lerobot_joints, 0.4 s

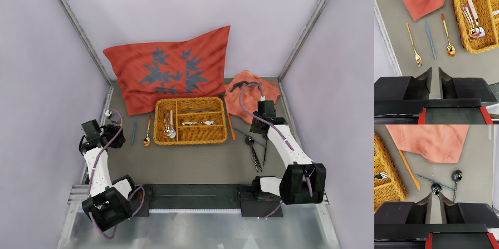R joints 2 71 50 -35 9 14, 290 -313 118, 54 -13 -83, -25 -97 -1, 20. L joints 27 54 41 -41 28 33, 235 355 137, 68 -19 -71, -25 -97 1, 19. Camera -165 -2 963, 50 4 -86, 0 -100 -4
{"right_j1.pos": 2.0, "right_j2.pos": 71.1, "right_j3.pos": 49.8, "right_j4.pos": -35.3, "right_j5.pos": 8.8, "right_j6.pos": 14.0, "right_grip.pos": 22, "left_j1.pos": 26.9, "left_j2.pos": 54.4, "left_j3.pos": 41.3, "left_j4.pos": -40.9, "left_j5.pos": 28.3, "left_j6.pos": 32.6, "left_grip.pos": 21}

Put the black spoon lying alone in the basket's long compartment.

{"right_j1.pos": -11.3, "right_j2.pos": 71.7, "right_j3.pos": 46.2, "right_j4.pos": -34.0, "right_j5.pos": 0.9, "right_j6.pos": 1.6, "right_grip.pos": 23, "left_j1.pos": 26.9, "left_j2.pos": 54.4, "left_j3.pos": 41.3, "left_j4.pos": -40.9, "left_j5.pos": 28.3, "left_j6.pos": 32.6, "left_grip.pos": 21}
